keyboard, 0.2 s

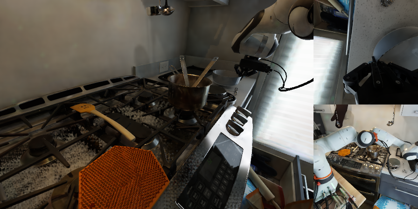R 545 262 940, 6 90 44, -92 -12 37, 6. Camera 326, 2 45 89, 100 -4 0

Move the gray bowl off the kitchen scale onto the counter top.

> f4 x6
